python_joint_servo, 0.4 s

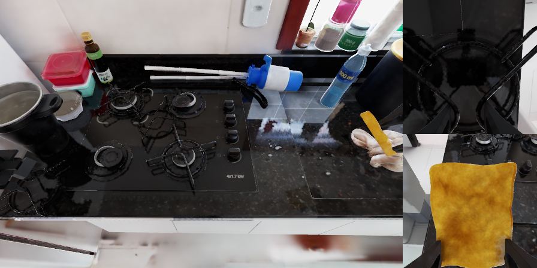R joints 36 -80 -34 111 -46 -7 79, 417 -355 200, -2 82 -58, 100 3 2, 61. L joints 33 103 -57 -110 14 1 65, 366 540 50, -3 -16 -99, -100 7 2, 33. Torso joints -310. Base. Head 0 54. Camera 160 59 566, 59 0 -81, 0 -100 0
right.servo_j([0.625, -1.397, -0.588, 1.933, -0.811, -0.123, 1.377])
right.gripper.move(0.061)
left.servo_j([0.569, 1.804, -0.990, -1.916, 0.240, 0.020, 1.132])
left.gripper.move(0.033)
torso.move(-0.310)
base.move(0.000, 0.000, 0.000)
head.move(0.000, 0.947)

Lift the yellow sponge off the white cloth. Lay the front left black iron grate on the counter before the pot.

right.servo_j([0.624, -1.399, -0.580, 1.944, -0.824, -0.124, 1.360])
right.gripper.move(0.020)
left.servo_j([0.566, 1.796, -0.993, -1.910, 0.231, 0.022, 1.121])
left.gripper.move(0.000)
